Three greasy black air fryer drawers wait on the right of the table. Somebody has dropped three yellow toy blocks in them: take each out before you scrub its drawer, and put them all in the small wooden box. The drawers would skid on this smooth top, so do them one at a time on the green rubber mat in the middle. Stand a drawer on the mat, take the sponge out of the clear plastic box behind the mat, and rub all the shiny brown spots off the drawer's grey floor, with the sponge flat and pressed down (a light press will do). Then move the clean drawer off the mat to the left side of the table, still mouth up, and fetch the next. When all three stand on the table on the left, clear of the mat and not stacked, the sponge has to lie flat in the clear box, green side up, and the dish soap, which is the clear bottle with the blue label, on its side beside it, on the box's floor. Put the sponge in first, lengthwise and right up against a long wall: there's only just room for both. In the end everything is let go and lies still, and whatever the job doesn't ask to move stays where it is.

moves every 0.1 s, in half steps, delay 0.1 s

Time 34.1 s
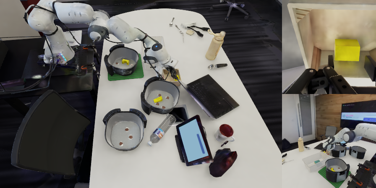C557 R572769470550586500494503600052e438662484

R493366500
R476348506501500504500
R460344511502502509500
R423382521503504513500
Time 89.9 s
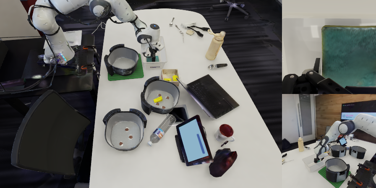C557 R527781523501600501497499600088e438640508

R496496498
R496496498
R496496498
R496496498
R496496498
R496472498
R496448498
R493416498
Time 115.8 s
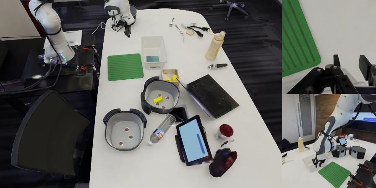C557 R477741557508599512520487597036e403589526

R525482428504502492500
R526484419504502492500
R523484434504504492500
R523484429504504492500
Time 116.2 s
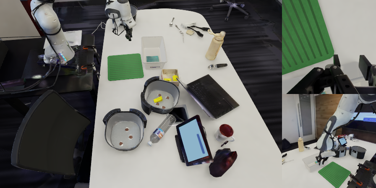C557 R480740544509599512520487597036e406588520

R524484426504502492500
R526484416504502492500
R523484432504502492500
R525484428504504492500
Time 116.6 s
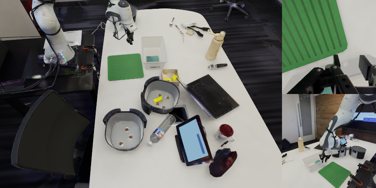C557 R483740533510599512520486597036e408588514

R527484426503504490500
R529484417501504492500
R523484432501502492500
R525484428501502492500
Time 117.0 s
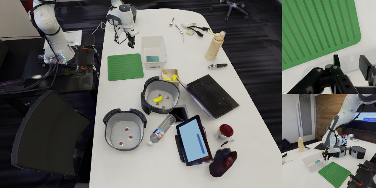C557 R486740523511599512521486597036e410587509

R525484425501502492500
R529484417501502492500
R526486432502502493500
R529486430504502492505
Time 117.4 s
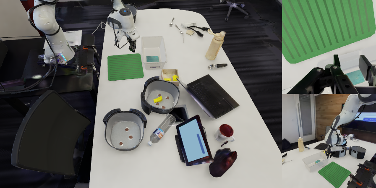C557 R488740511512599511521486597036e411587504

R532486427504502492505
R539486419504504492500
R536486435502504493500
R536488432502504493500
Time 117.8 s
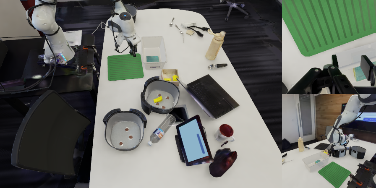C557 R491740500514598511521486597041e412587499

R537490431504502495500
R540492418504502495500
R536494432504502495500
R538498425502502493500
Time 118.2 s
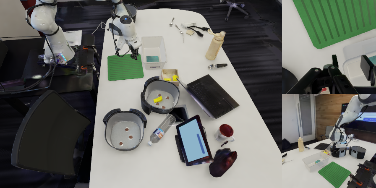C557 R494738489516598511522485596041e413588494

R539502422
R544502416
R540504431
R541502425
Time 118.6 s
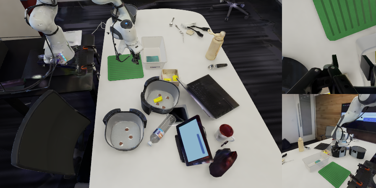C557 R497738476517598511522485596041e414589488

R542504420501502494500
R545504407
R539504422
R539504417
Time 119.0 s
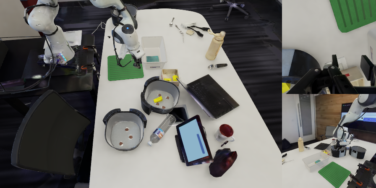C557 R500738467518598512523484596041e415590484

R540504414
R542504404499500496500
R539504419
R538504415
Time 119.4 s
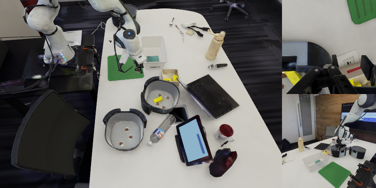C557 R503737456519597512524484596041e416593480

R540504411499500496500
R544504403
R538504418
R537506413498500494500
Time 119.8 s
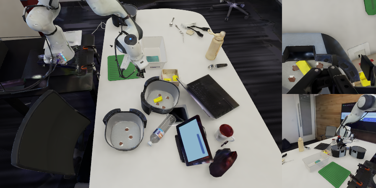C557 R506737445520597512524483596041e418595475

R540506411
R543506401
R538506418
R538506412
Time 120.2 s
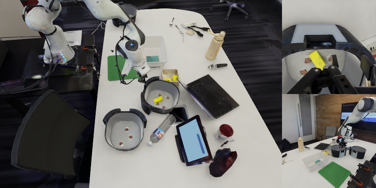C557 R509737433522597511525483596041e419599470

R540506408498500497500
R544506400
R538506415
R538508412498500494500
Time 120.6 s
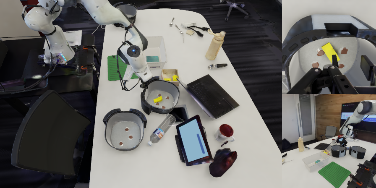C557 R512737422522597511525484595041e421603466

R540508408498500494500
R543508399498500494500
R538508415
R538512415
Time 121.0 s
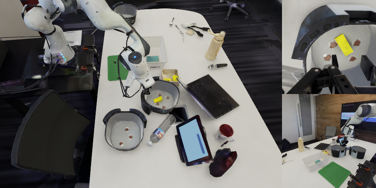C557 R515737410523597510526484595041e422608461

R539514419
R539514422
R537514426
R533514434498498494500
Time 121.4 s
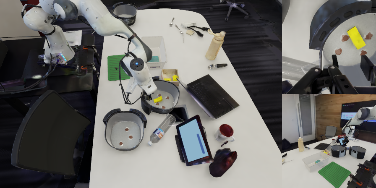C557 R518738401524597510526483595041e423614456

R528512451
R525514460
R524516469
R524516472
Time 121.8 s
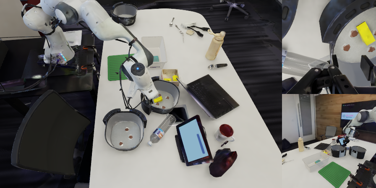C557 R520739395525596510526483595041e424618453

R521516471
R520516470
R520516470
R518514471
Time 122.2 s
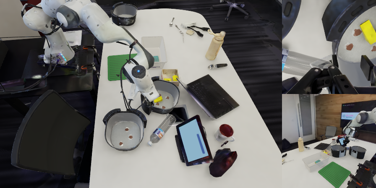C557 R521741393525596510526483595041e424622452

R517510477
R514506482
R515504486
R513502487
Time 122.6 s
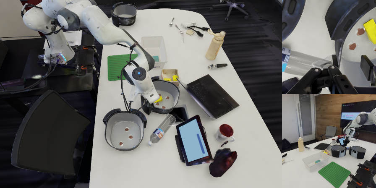C557 R521743391525596510525483595041e425624451

R511502489
R507502492
R505502496
hold
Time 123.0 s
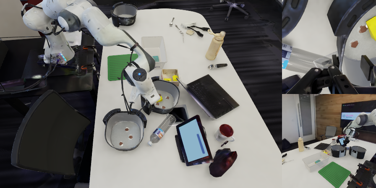C557 R523743389526596510525484596041e425626450

hold
hold
hold
hold
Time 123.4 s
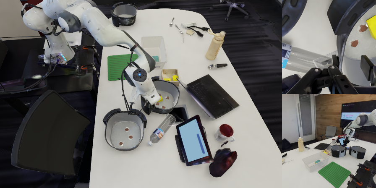C557 R523743389526596510524484596041e425627450

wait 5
R501518502
R507536502
R512564503
R521588501
R523578497
R529584495
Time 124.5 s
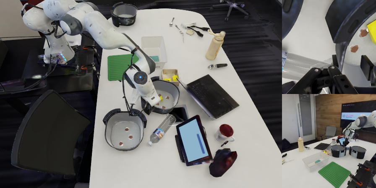C557 R523752392525596512524482596041e426632450

R536586495
R534566492495504496500
R534560492495504496500
R533554490495506496500
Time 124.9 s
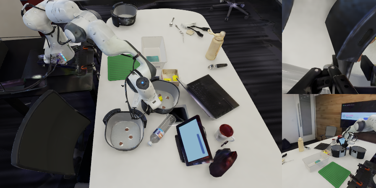C557 R525762393524596512522482596041e427642449

R528538491495506496500
R523524490496506498500
R518514491498506497500
R515506491498506497500
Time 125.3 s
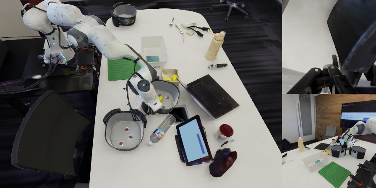C557 R527766392525596511522483596041e428648449

R512504493499506498500
R509504495499506498500
R509506498497504500460
R504506499498504501460
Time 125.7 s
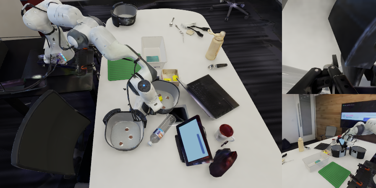C557 R528766391526596511524483596038e427650449

R504504499498502501462
R503502500498500501472
R501500502500500500481
R499500498498500501491
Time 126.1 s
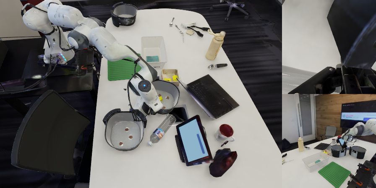C557 R529767391526596510525483595007e428651449

R497500500500500500494
R497500500502500499494
R496500501502500499494
hold
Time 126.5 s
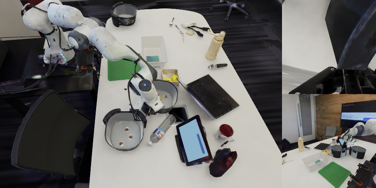C557 R529767391526596509525484596006e428651449

hold
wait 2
R497476502
R497452502
R497432502
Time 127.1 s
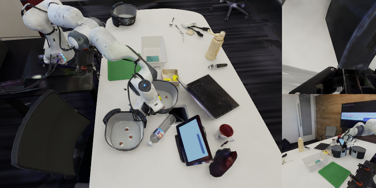C557 R529767391526596509525484595006e428651449

R498412504
R504412505
R507420510
R508432514
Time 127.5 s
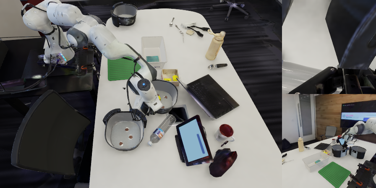C557 R528763389526596508525485596006e428647449

R507446515
R507452515
R508456514
R507460510
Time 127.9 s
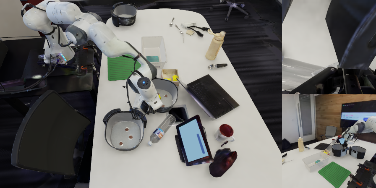C557 R528760390526596509525485596006e428643449

R505470506
R502484503
hold
R500506500
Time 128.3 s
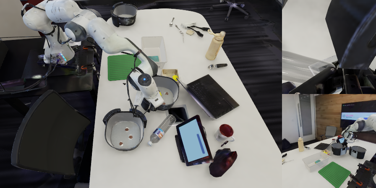C557 R529754391526596510524484596006e428639450

R502510499
R503508498
R505504496
R506504495
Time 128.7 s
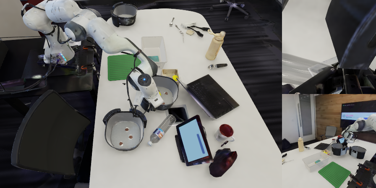C557 R528755392525596510524483596006e427639450

R506504495
R506504495
R506504495
R506502495
R506502495
R508500497
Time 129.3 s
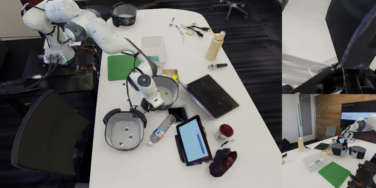C557 R528756392526596510524483595006e427639449

R506500495
R505500496
hold
hold
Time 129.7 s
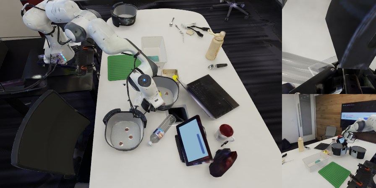C557 R529756391526596510524483596006e427640449

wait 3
R478500517498498501494
R456500531498494501494
R432498550498492501494
R410492564500490503494
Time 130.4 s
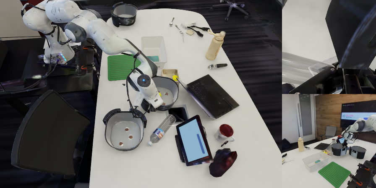C557 R528757392527596509523484596006e427639450

R396484575501488504494
R409476562502490503494
R403472565502490503494
R397470567501490504494
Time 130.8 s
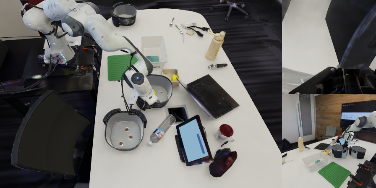C557 R519759399527596511518484597006e426629450

R389474573501488504494
R404476562501490504494
R400476564501490504494
R396474565500490503494
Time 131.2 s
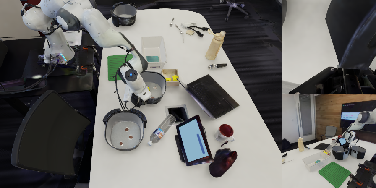C557 R510759406526596512514483598006e423621451

R390474570500488503494
R404474559500490503494
R401472561498490504494
R399472563498490504494
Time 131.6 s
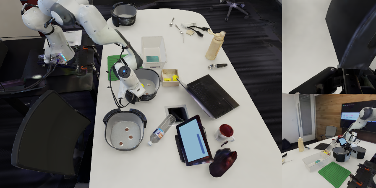C557 R501759413525596514510483598006e420614451

R391472569500488503494
R406474558500490503494
R404474562500490503494
R402472566497490502494
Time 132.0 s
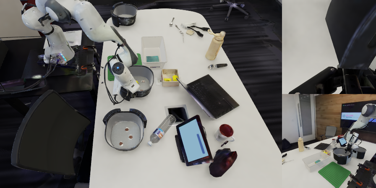C557 R491758421525596516505483598006e415607451

R398472574497488502494
R410472564498490504494
R411472568498488504494
R415472573497488502494
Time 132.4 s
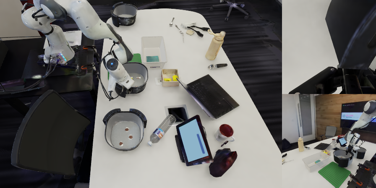C557 R483758428524596516501483598006e412604450

R412472583497488502494
R421474568498490504494
R423474574498490504494
R429474578497488502494
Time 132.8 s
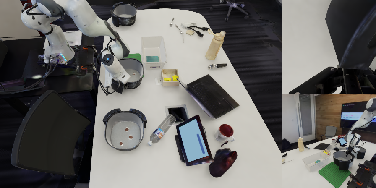C557 R476758438523596518497482598006e409600450

R429474588497488502494
R437476572497490502494
R440476576497490502494
R448476580495488504494
